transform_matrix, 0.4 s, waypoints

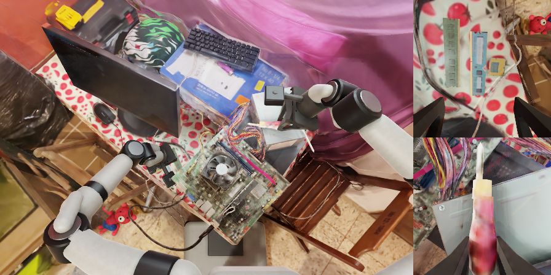R 400 -90 499, -12 40 -91, 98 -8 -17, 22. L 374 268 150, 0 0 -100, -50 87 0, 59. Camera 138 97 1198, 30 1 -95, 1 -100 -1
right matrix: 0.143 0.982 -0.124 0.400 0.913 -0.083 0.399 -0.090 0.381 -0.171 -0.909 0.499; gripper: 0.022
left matrix: -0.866 -0.501 -0.004 0.374 -0.501 0.866 -0.002 0.268 0.004 0.000 -1.000 0.150; gripper: 0.059

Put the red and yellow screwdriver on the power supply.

right matrix: 0.149 0.981 -0.121 0.401 0.913 -0.089 0.399 -0.090 0.381 -0.170 -0.909 0.499; gripper: 0.034
left matrix: -0.865 -0.501 -0.003 0.374 -0.501 0.865 -0.003 0.268 0.004 -0.001 -1.000 0.150; gripper: 0.060
